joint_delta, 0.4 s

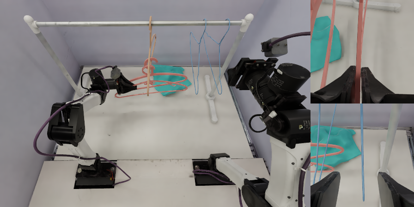R joints 4 58 100 -53 4 1, 255 -289 475, 98 1 -18, 1 -100 0, 43. L joints -5 102 60 41 80 0, 387 108 217, 10 -100 -1, -100 -10 1, 4. Camera -105 14 851, 52 -2 -86, -2 -100 2

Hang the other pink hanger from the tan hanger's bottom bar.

R504494498501504502501 L499517476539483499496
